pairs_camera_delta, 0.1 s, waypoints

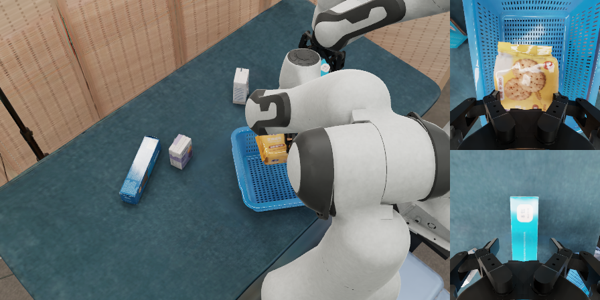R 283 -252 1374, 0 56 83, 73 56 -38, 85. L 167 -18 1241, 0 56 83, 15 82 -55, 72. Camera 1174, 0 -56 -83

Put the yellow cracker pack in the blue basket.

R: position x=+0 y=+13 z=+17 rotation rx=+0.0 ry=+0.1 rz=+0.0 | L: position x=+0 y=+15 z=+23 rotation rx=-0.1 ry=-0.1 rz=+0.1
